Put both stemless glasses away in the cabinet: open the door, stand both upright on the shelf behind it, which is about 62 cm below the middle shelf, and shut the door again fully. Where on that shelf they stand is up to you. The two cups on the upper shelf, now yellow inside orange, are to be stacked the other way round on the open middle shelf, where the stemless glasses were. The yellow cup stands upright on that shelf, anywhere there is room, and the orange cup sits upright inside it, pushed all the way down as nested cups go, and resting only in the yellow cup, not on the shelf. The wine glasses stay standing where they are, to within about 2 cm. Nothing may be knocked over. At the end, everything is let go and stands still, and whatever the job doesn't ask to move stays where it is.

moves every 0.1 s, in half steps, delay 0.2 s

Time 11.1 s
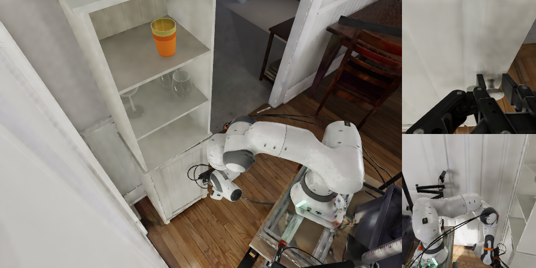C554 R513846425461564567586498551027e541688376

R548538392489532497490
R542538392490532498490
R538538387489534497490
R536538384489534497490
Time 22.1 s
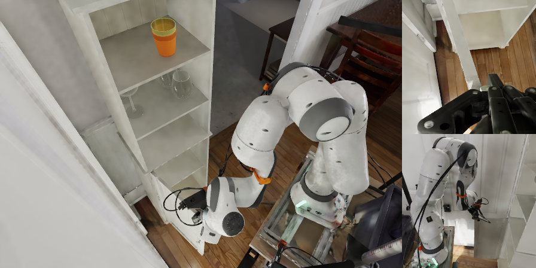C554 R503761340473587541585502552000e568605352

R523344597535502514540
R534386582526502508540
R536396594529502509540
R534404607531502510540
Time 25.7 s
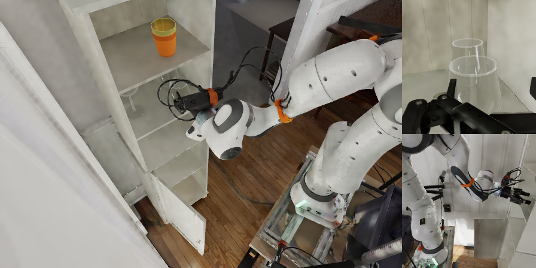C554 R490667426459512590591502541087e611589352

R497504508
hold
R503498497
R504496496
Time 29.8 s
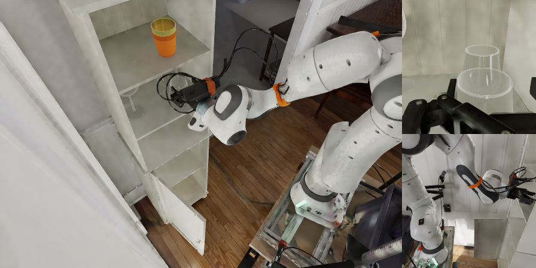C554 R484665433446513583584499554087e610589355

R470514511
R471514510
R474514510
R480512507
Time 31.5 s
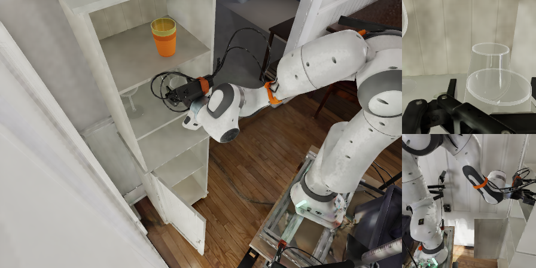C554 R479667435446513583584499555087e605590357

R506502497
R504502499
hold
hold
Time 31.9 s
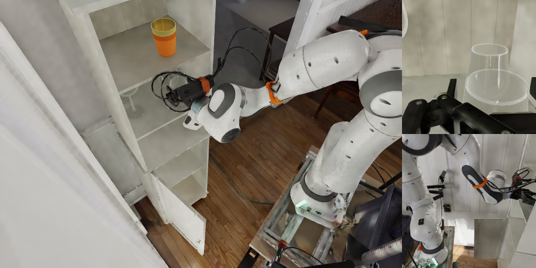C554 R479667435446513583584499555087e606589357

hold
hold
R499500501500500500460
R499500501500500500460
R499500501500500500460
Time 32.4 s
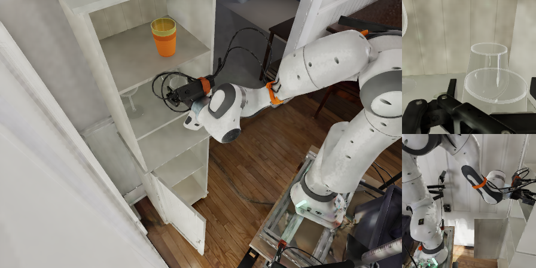C554 R480667435446514583584499555086e606589357

R499500501500500500460
R499500501500500500460
R499500501500500500460
hold
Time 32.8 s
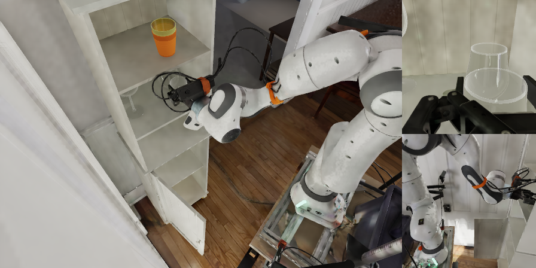C554 R480667435446514583584499555072e606589357

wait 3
R500494500
R500488500
R500482500
R500476500
R499476501
R499478501
R500482503
R500486503
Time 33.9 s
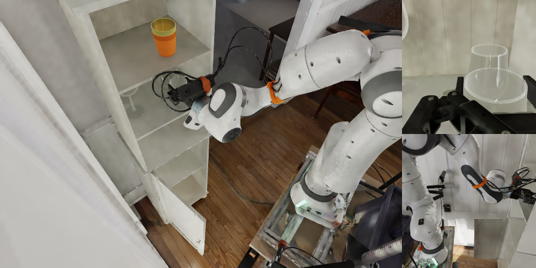C554 R480666435445514583583500555072e607589356

R500488503
R499488501
R499490501
R499494501
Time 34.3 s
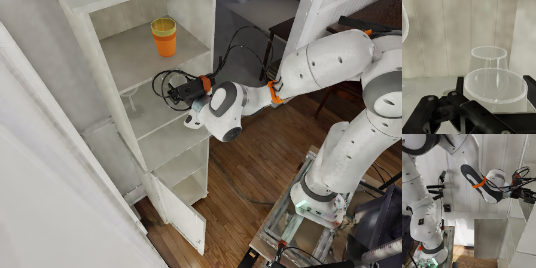C554 R480665435445513583583500555072e607589356

hold
hold
R501504501
R500504500
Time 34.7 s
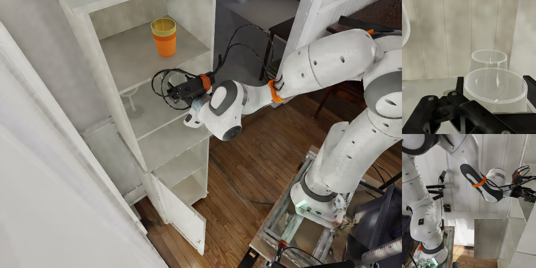C554 R480664435445513583583499555072e608589356

hold
hold
hold
hold
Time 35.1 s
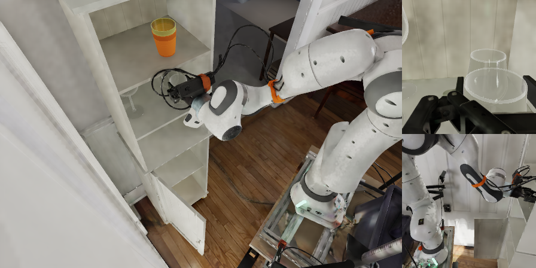C554 R480664435446514583584499555072e608589356

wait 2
R509502483
R520500466
R537500440
R554500419
R558494424
R568488423
R576486423506502503490
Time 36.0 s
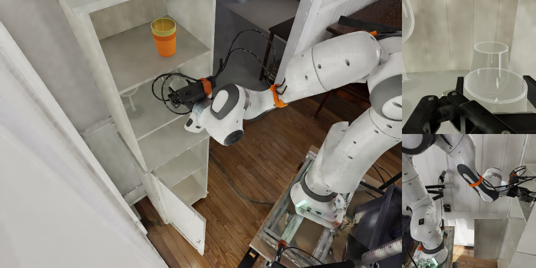C554 R481666428446516582583500555072e611589354

R573488429506502503490
R575490424507500502490
R578492422507500502490
R581494419508502503490
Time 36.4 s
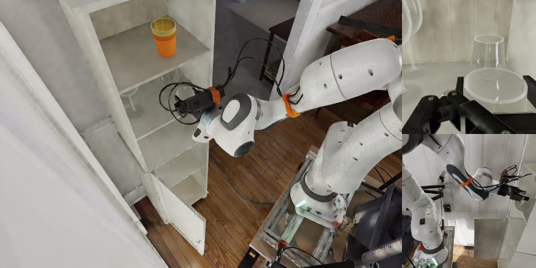C554 R488666417445517582583500556072e619589349

R574514427507502505490
R570536437506500503490
R553536460506500503490
R539552481504502504490
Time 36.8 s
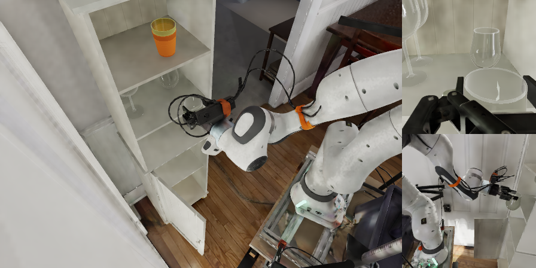C554 R496668406445518581583499556072e628590346

R524564494503504506490
R514580498503502506490
R506570497503502506490
R497580497503498506490
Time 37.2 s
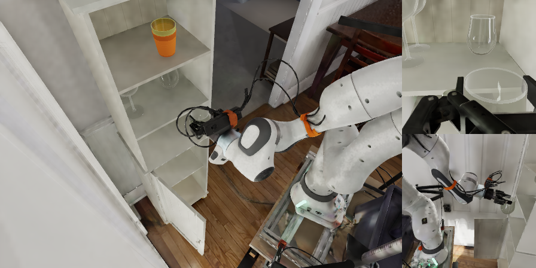C554 R501676403445518582583498556072e628590345

R489584497503496506490
R486592496503494506490
R486576496503494506490
R483578493503494506490
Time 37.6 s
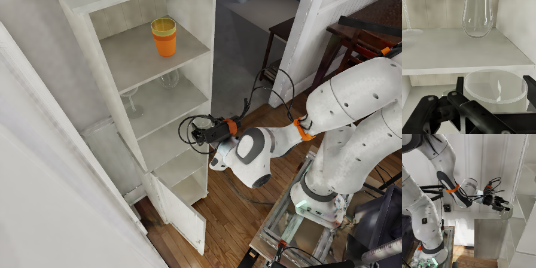C554 R503688403448520583584498554072e619589347

R481580493501494507490
R478586493501494507490
R476572492502492509490
R475580493501492507490
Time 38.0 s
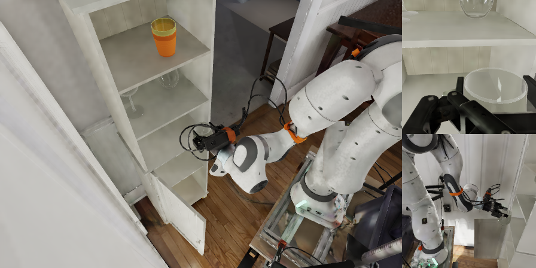C554 R504700403448522583584497553072e607589351

R474584492501492507490
R476592492501492507490
R476578492501492507490
R478584490501492507490
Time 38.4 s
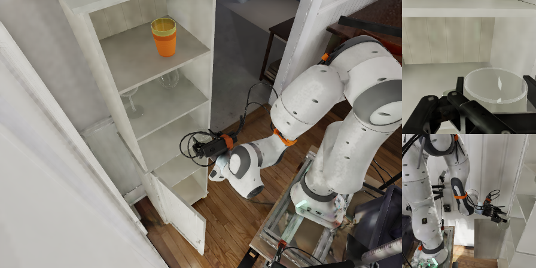C554 R503712404449523583584497553072e594592354

R476586489500492508490
R478594490500492508490
R478578490500492508490
R479584492500492508490
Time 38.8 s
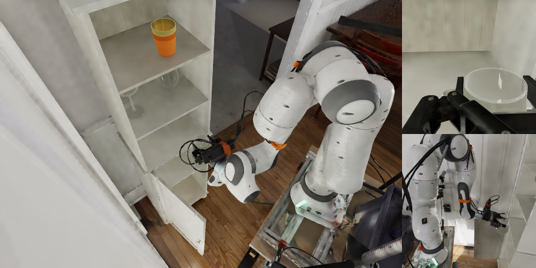C554 R502724404449524583584496553072e581597358

R481586493500492508490
R481594493500492508490
R482578492500492508490
R482584492500490508490
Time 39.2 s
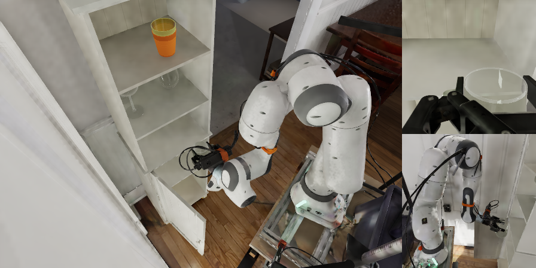C554 R502736404449526582585496553072e569605362

R481588491498490510490
R482594492498490510490
R483578491498490510490
R482582489501490510490
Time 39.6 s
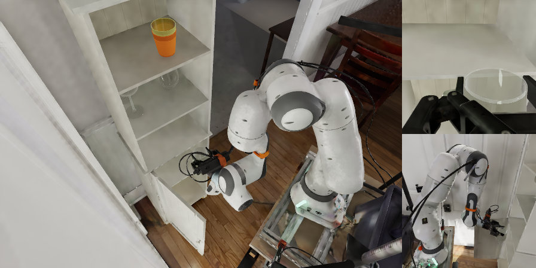C554 R501748404450527582584496553072e559614365

R482586486501488510490
R481594485499486511490
R482580486499486511490
R482584486499486511490
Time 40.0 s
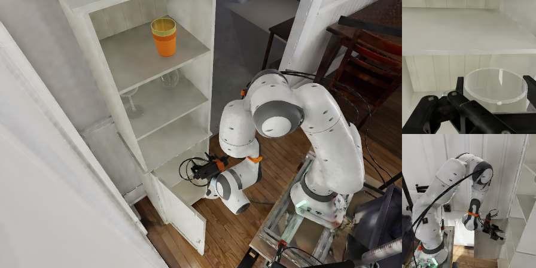C554 R500760404449528581584495554072e551624366

R479586486502484511490
R477594483501482513490
R480578483501484513490
R478584479502482514490
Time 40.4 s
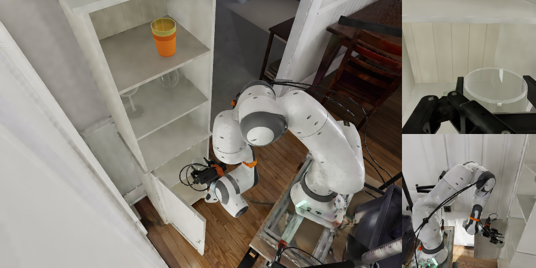C554 R499772404447528580583495556072e545635367

R476586476502478514490
R472592474503476516490
R477578478502478514490
R474580477503476516490
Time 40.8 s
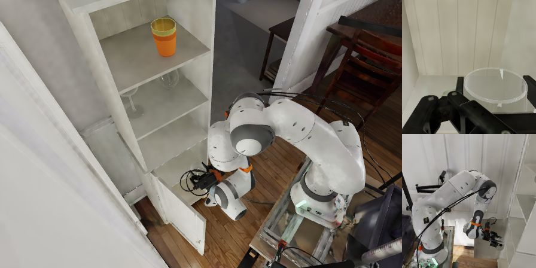C554 R496784403443526578580496560072e540648367

R469584477503474516490
R464590476505472517490
R470574476503474516490
R461572487503476516490
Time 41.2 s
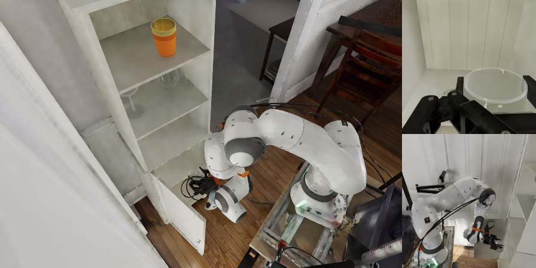C554 R493796403437523574576495565072e537661365

R448568496501476516490
R435566505501476516490
R446552503498480513490
R443546511497482508490
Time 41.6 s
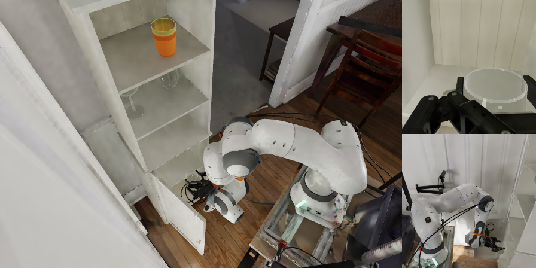C554 R488806404432519570571495570072e536673364

R438540518495484507490e504548483
R426534526495486507490e504544486
R437526519497486506490
R434526519497486506490
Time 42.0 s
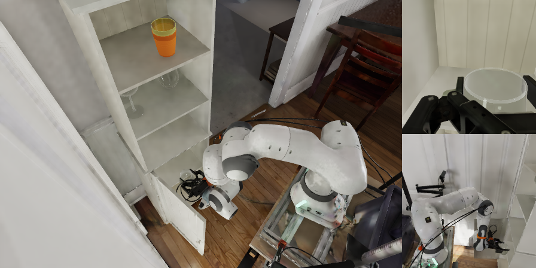C554 R479811409429517569569497572072e537681364

R435530521497486506490
R432532526497488503490
R444530521499488501490e509546495
R449532522499488501490e510548496
